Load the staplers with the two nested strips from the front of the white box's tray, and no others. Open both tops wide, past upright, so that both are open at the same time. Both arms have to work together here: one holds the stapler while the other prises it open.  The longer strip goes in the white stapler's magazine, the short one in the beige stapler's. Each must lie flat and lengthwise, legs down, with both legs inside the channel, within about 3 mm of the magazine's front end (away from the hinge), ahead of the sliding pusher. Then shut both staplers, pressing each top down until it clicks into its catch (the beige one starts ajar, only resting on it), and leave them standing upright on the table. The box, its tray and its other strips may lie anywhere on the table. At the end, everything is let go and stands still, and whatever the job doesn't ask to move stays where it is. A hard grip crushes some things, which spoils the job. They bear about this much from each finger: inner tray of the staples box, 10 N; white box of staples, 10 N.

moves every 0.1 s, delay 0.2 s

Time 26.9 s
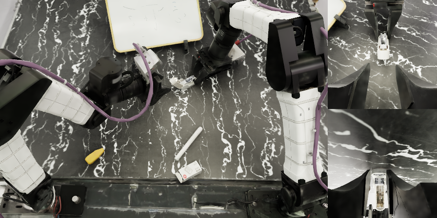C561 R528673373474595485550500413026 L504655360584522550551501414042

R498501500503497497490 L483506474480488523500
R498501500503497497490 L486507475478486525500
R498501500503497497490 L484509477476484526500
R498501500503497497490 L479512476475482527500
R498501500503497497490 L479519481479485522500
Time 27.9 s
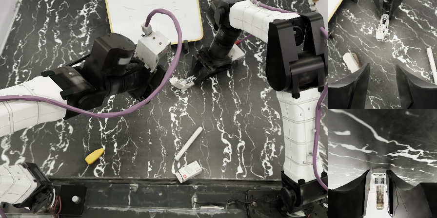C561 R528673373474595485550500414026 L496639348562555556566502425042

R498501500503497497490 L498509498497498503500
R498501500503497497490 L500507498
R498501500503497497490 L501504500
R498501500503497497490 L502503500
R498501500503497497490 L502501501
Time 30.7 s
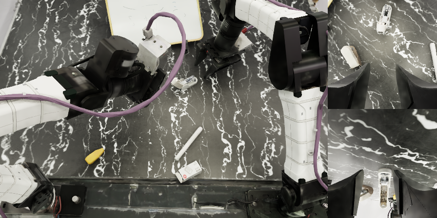C561 R535669380482598493551503414049 L495642347558560556568501427042

R484474441493499505500
R479473440497499506500
R474474448501500508500
R474478450502501508500
R475482450501502508500
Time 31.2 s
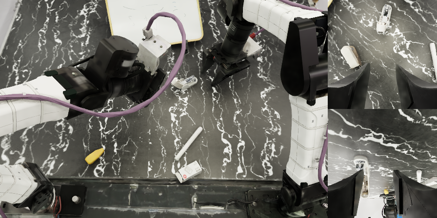C561 R537664366486598486551495414049 L495642347558560556568501427042

R475484450501503508500
R476485450501503507500
R476485449500503507500
R477486449500503507500
R478487449499503507500
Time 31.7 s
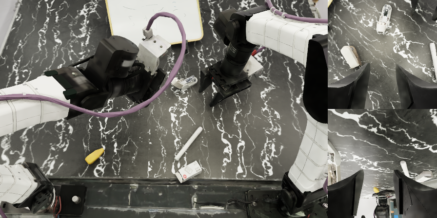C561 R534662348486598488551497414049 L495642347558560556568501427042

R479489447499503507500
R479488446498503507500
R480489445498503507500
R481490445497504507500
R483491445497504506500
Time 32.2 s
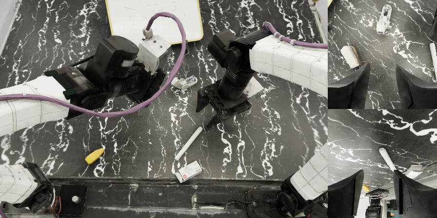C561 R531661333486599491550499413049 L495642347558560556568501427042

R484492447496504506500
R486492458496504505500
R487493463495504505500
R489494466495504505500
R490496465494502505500
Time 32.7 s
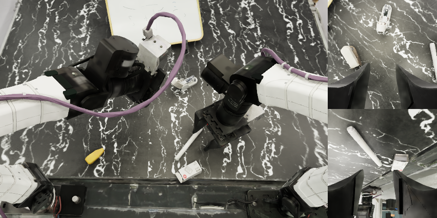C561 R528660317485599494549502413049 L495642347558560556568501427042

R491495466494502505500
R491494470494502505500
R492495472494501504500
R492495473494501504500
R493495474493500504500
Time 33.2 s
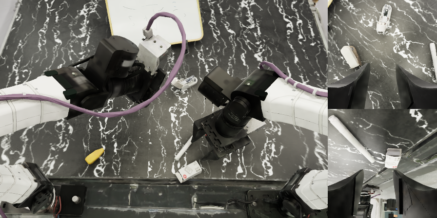C561 R526660310485599496546503411049 L495642347558560556568501427042

R494496474493500504500
R494496474493500504500
R495496476493500504500
R495495478493500504500
R495495481493500504500
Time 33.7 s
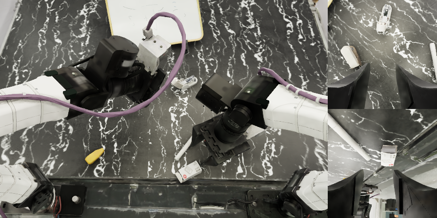C561 R525659307485599496545503411049 L495642347558560556568501427042

R495496481493499504500
R495496481493499504500
R495496481493499504500
R496496483494499504500
R496496487494499503500
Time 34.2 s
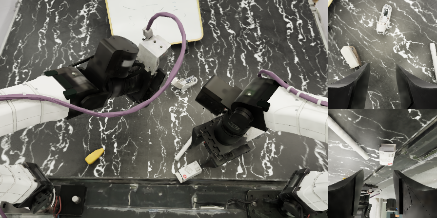C561 R525659305485599496545503411049 L495642347558560556568501427042

R498497490495499502500
R499499493496500501500
R500500495
R501500497
R502501499
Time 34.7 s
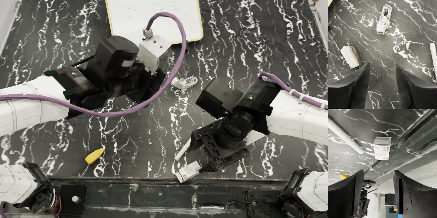C561 R523658302481598492545502411049 L495642347558560556568501427042

R502501500
hold
hold
hold
R499512500
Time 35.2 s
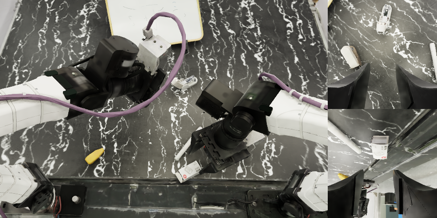C561 R524658301481598491545500411049 L495642347558560556568501427042

R498521499500501501500
R497521500
R494520503
R490515507502501504500
R490516506502501504500
R491511505502500503500
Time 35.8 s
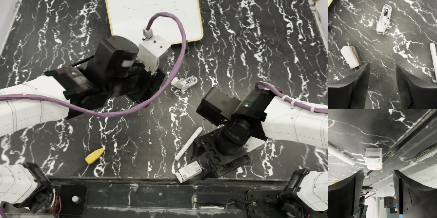C561 R525665300483598489544497410049 L495642347558560556568501427042

R491509506502500504500
R491507506502500504500
R492509505502500503500
R493510504501500503500
R493510504502500503500
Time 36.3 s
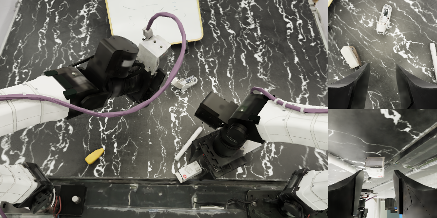C561 R525669300483598489544498410049 L495642347558560556568501427042

R493509504502500503500
R493506504502500503500
R493503505502500503500
R493501504502500503500
R494501504
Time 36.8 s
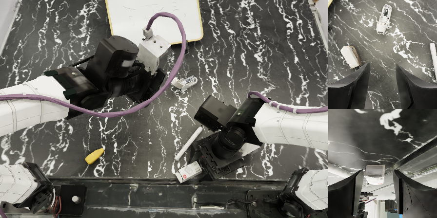C561 R525672300482598489544498410049 L495642347558560556568501427042

R495501503
R495501503
R496500502
R497500502
R498500501
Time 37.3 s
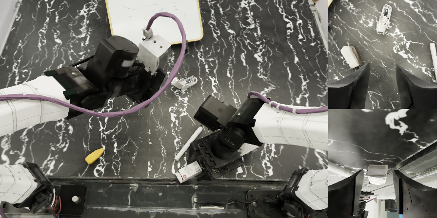C561 R524673301481598490544500410049 L495642347558560556568501427042

hold
hold
hold
hold
R500500499499500499495
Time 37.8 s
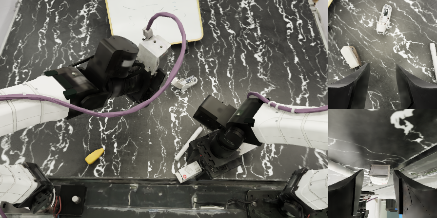C561 R523673301480598491544501410049 L495642347558560556568501427042

R500500499499500499495
R500500500500500500495
R500498500500500500495
R500498501500500500495
R500498501500500500495
R500498501500500500495
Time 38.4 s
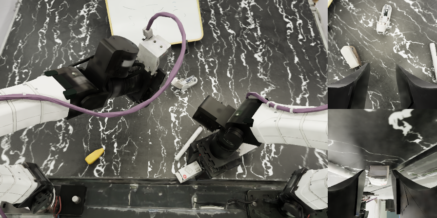C561 R523673301480598490544500410041 L495642347558560556568501427042

R500498501500500500495
R500498501500500500495
R500498501500500500495
R499498501500500500495
R499498501
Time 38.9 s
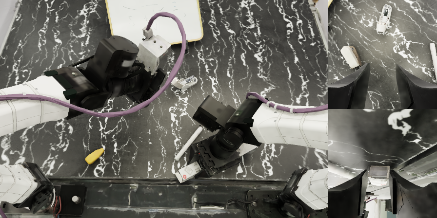C561 R523673301481598490544500410033 L495642347558560556568501427042

R499498501
R499498502
R498498502
R498499502
R498499501
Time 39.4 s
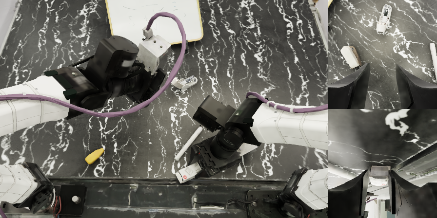C561 R524673301481598490544499410032 L495642347558560556568501427042

hold
hold
R500490501
R499480501
R500471505
R503469508
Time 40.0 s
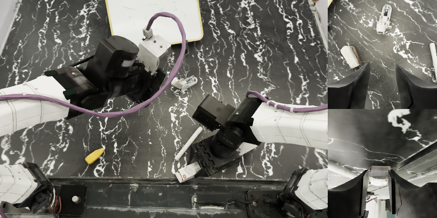C561 R523672301481598490544499410032 L495642347558560556568501427042

R509480519
R514492529498500497500
R514500532498499497500
R512505534498498497500
R510504535498496498500
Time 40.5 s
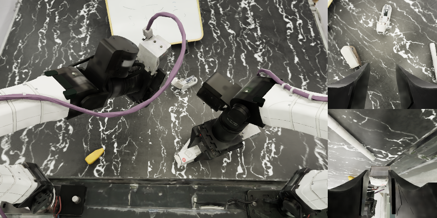C561 R523662308478597493541503409032 L495642347558560556568501427042

R508503535498496499500
R509503537499496500500
R509503536499496500500
R509503533498496500500
R508503535498497499500
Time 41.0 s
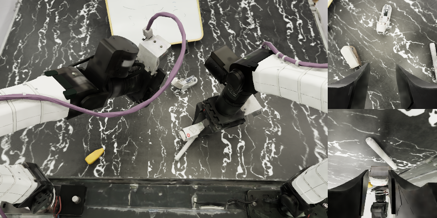C561 R527662326480598493539501408032 L495642347558560556568501427042

R508503536498497499500
R508503534498497499500
R509509533498497499500
R510514532497497499500
R508523519497497499500
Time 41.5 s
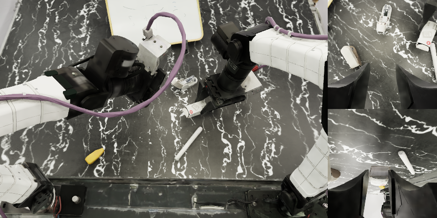C561 R530662343479598494539502408032 L495642347558560556568501427042

R505529508497497499500
R502524498498497500500 L510510497501505498500
R501518497 L521521494502510497500
R501515496 L524526493503512496500
R502515494 L529534489503516496500
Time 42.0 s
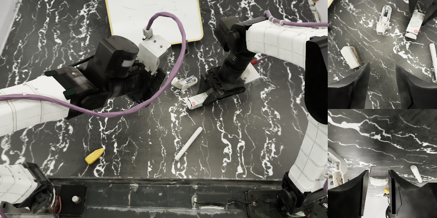C561 R532667351480598492539501408032 L496642348559558556568501427042

R502516493 L530529491504516495500
R502517493 L532522493505516494500
R502516492497499499500 L525513495505513494500
R502516492 L521510495505512494500
R502515492 L517509495504510495500
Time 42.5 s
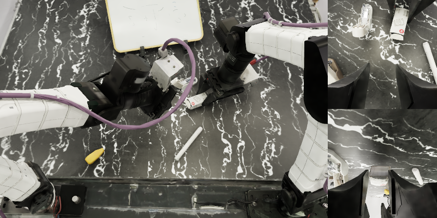C561 R532668352479598493540502408032 L505654344568557547557500418042

R503515492 L517511494503510496500
R503515492 L514513492502510497500
R503515492 L511512492502509498500
R503515492 L510511492502508498500
R503515492 L509510493502507498500
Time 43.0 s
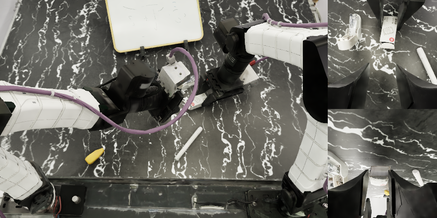C561 R532669352479598493540502408032 L511657344574551543550500413042

R503515492 L509511492501507498500
R502514492 L508512493501507499500
R502514492 L505510493501506499500
R503513492 L503508493501505500500
R503513492 L501505494500505500500
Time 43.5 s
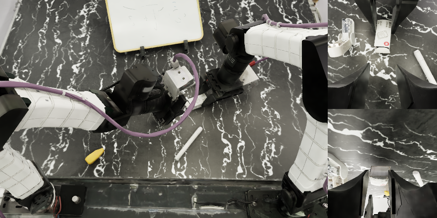C561 R532670352479598493540502408032 L513659343577549540546500411042

R503511493 L501505494500504500500
R501507496 L500505494500504500500
R500502500 L500506495500503500500
L500506495500503500500
L500505497
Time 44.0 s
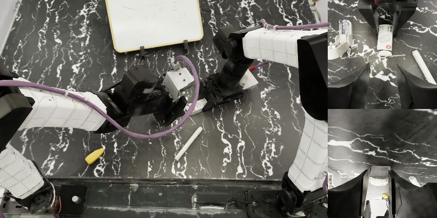C561 R533673350480598490540499408032 L514659342579548539544501410042

L500503498
hold
hold
hold
hold
